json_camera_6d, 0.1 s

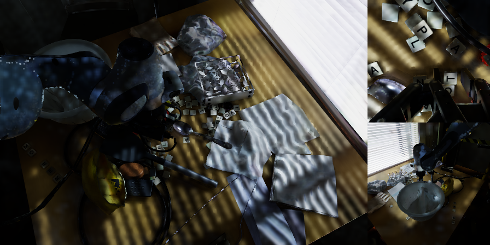R -84 12 847, 3 46 89, -94 -29 18, 34. Camera 768, -3 -46 -89
{"arm": {"position": [-0.084, 0.012, 0.847], "rotation": [-0.335, 0.841, -0.424, -0.942, -0.285, 0.178], "gripper": 0.034}}

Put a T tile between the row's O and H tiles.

{"arm": {"position": [-0.085, 0.013, 0.847], "rotation": [-0.335, 0.841, -0.424, -0.942, -0.285, 0.178], "gripper": 0.000}}
